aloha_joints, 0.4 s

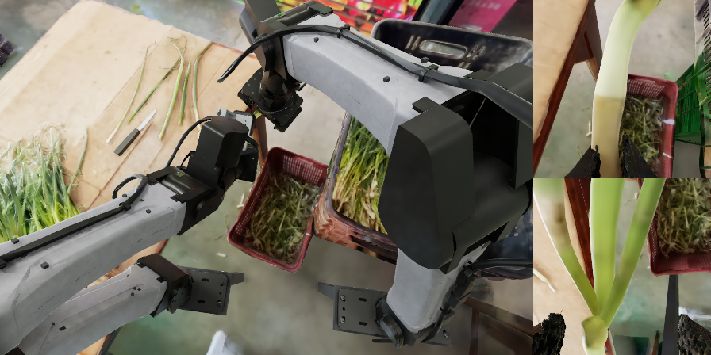R joints 35 119 99 -54 -6 66, 371 69 148, 17 25 -96, -49 -82 -30, 70. L joints -24 72 25 0 -13 -12, 299 111 113, 69 -9 -71, -13 -99 0, 13. Camera 55 5 615, 34 9 -94, 11 -99 -5
[-0.424, 1.255, 0.440, -0.001, -0.219, -0.217, 0.14, 0.607, 2.071, 1.728, -0.944, -0.108, 1.149, 0.74]

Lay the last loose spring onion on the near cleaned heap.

[-0.420, 1.255, 0.436, 0.028, -0.200, -0.194, 0.00, 0.597, 2.011, 1.786, -1.061, -0.096, 1.126, 0.75]
